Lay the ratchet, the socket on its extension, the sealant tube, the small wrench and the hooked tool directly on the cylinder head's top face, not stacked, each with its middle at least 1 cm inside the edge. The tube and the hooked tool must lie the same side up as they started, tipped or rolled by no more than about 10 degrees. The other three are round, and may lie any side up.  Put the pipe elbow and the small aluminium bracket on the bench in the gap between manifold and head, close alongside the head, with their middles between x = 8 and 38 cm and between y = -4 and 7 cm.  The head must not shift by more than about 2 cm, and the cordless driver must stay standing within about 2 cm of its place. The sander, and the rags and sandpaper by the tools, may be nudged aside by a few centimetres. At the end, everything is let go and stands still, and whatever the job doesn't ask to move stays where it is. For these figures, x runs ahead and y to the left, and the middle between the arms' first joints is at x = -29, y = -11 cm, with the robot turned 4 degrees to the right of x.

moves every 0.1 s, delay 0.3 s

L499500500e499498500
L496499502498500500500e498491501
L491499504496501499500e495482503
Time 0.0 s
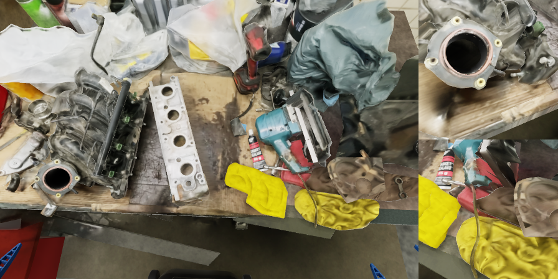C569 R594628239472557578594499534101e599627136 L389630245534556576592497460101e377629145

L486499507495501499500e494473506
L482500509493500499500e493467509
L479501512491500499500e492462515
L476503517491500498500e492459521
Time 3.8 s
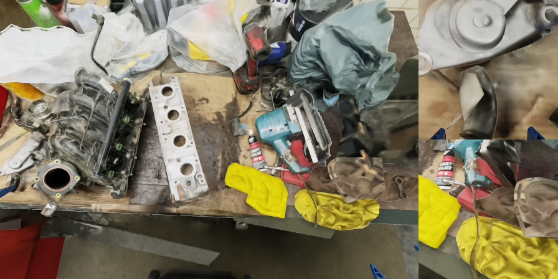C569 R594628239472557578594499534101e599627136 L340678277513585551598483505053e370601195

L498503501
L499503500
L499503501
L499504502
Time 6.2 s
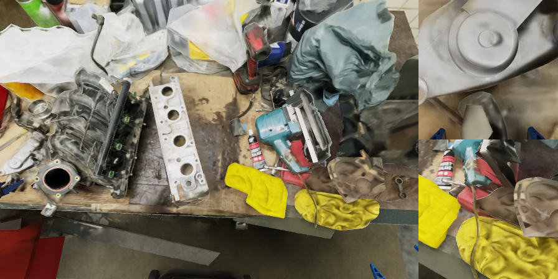C569 R594628239472557578594499534101e599627136 L339685282512585551598483504053e371606201

hold
L500500499500499500460
L500500500500499500460
L499499500500500500462
L499499500500500500469
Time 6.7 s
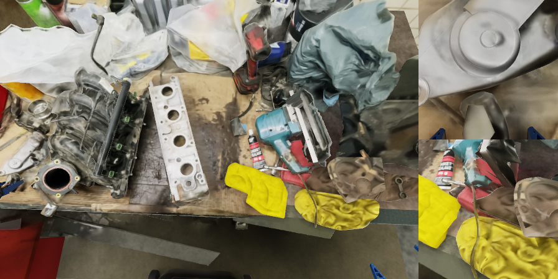C569 R594628239472557578594499534101e599627136 L340685282512585551598483505046e371606201

L501500501500500500470
L501500501500500499470
hold
hold
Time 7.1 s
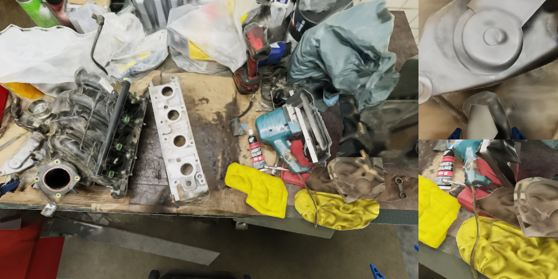C569 R594628239472557578594499534101e599627136 L339685282512585551598483505032e371606201

hold
hold
L501494495
L501488491
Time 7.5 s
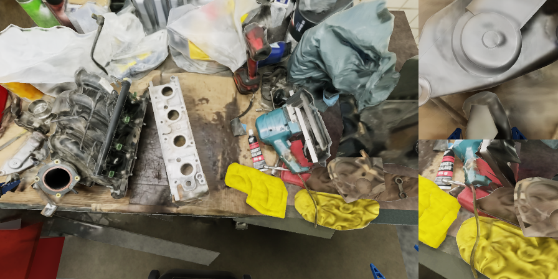C569 R594628239472557578594499534101e599627136 L339685282513585551598482505032e371605200

L499479485501500501490
L500475480502500502490
L500468470503499503490
L501463462503500504490
L500460458504500504490
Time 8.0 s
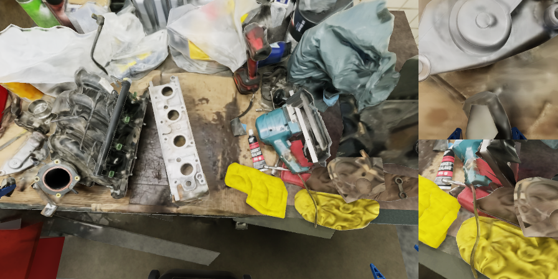C569 R594628239472557578594499534101e599627136 L340679276512585551599483505032e371600192

L501461459504500504490
L501459465504500505490
L501456471504500505490
L500449484506500507490
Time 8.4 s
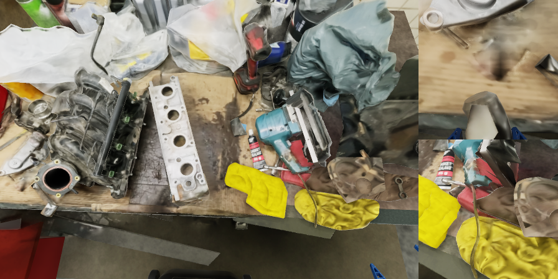C569 R594628239472557578594499534101e599627136 L340664259507583555599489504032e374590174

L499445494507500509490
L500466499504500506490
L500489499
hold
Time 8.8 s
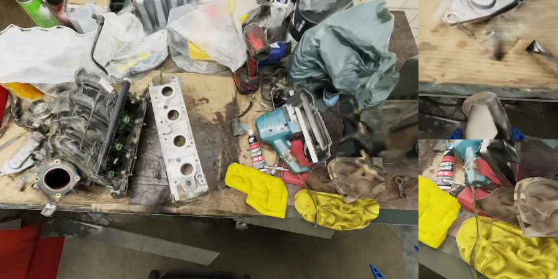C569 R594628239472557578594499534101e599627136 L340645252500579561600498503032e379584161

hold
hold
hold
L504500502501501499490e500501499
